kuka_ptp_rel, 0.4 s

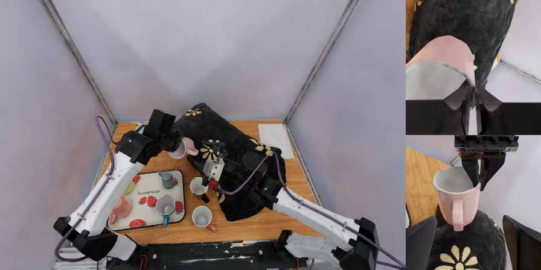R joints 48 70 57 16 -14 -48, 275 26 348, 45 89 3, 60 -33 73, 79. L joints -32 89 107 -65 -17 -96, 353 106 338, 71 -9 -70, 65 -29 70, 6. Camera -66 33 891, 62 -3 -79, -4 -100 1

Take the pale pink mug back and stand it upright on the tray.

R: PTP_REL {A1 -1.82, A2 -2.85, A3 -0.75, A4 -1.43, A5 -1.95, A6 9.42}
R: GRIP(80.0)
L: PTP_REL {A1 6.34, A2 0.43, A3 0.37, A4 -3.94, A5 7.67, A6 17.06}
L: GRIP(0.0)
